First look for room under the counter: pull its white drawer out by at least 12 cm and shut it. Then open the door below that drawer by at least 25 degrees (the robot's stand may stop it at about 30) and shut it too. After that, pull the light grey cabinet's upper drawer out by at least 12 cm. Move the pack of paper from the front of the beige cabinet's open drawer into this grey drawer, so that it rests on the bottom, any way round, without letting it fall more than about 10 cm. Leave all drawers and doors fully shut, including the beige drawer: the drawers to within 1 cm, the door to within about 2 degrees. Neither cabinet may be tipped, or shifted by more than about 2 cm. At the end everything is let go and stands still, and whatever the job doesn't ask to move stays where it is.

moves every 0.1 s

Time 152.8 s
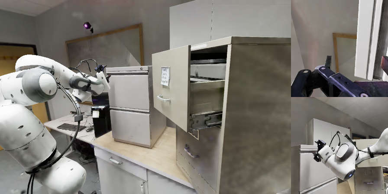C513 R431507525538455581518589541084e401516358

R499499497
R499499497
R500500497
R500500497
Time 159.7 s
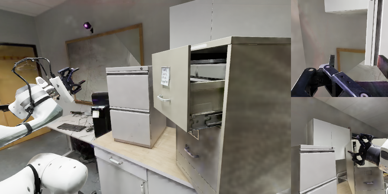C513 R414510452557462572517592535071e375566297

R589495468492533516489e498489507
R591499468488533517495
R590506468484531519489
R588509471482529520494
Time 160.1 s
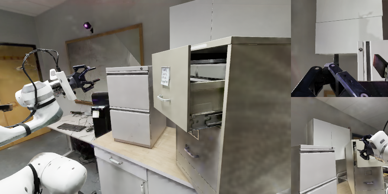C513 R441510440584477549513597522059e373565299

R586513471480527523490
R585515471479526524495
R583520469479525526490
R582523467479524528494
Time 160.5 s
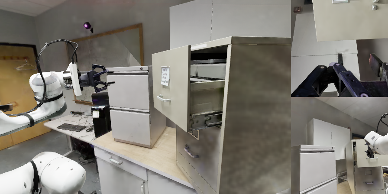C513 R465516427597503525496600503048e373557304

R580527465480522529493
R578529464481520530500
R577532464483517529500
R577535464484515529500
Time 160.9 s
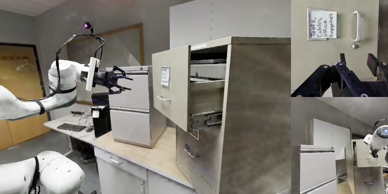C513 R488525412595530501470595491043e375546311

R572535471487512525500
R567534477489509521500
R545523490492505515500
R526512499495503510500
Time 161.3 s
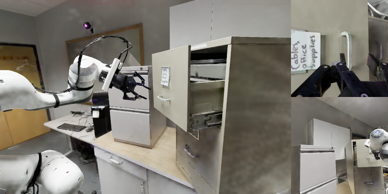C513 R505535404588545489453588487043e380537317

R512502504497501506500
R506499505497500504500
R505499503498500504500
R504500503498500504500
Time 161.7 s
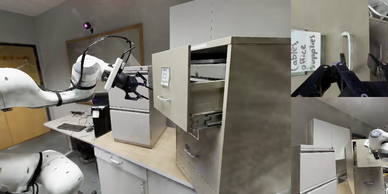C513 R507535404588546488452587486043e381536319

R504500503498500504500
R503501504499500503500
R502502503
R501502502
